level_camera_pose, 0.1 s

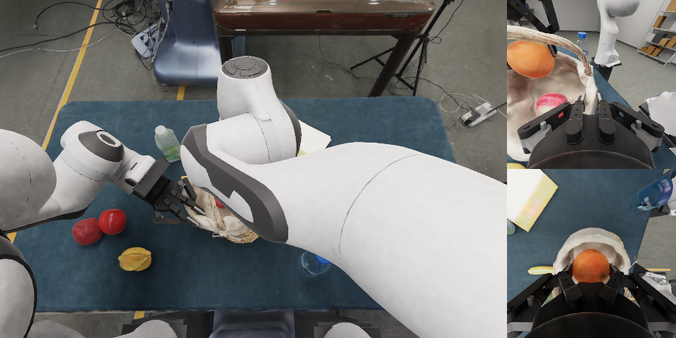R -44 642 265, -8 99 -14, 9 -13 -99, 70. L -158 690 183, 74 52 -43, -44 -11 -89, 21. Camera 854, -2 91 41, 100 2 0
R489660316492599486509487401070 L460672296574552457456489411021

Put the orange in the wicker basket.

R487668313492599486509486401030 L460672296574552457456489411000
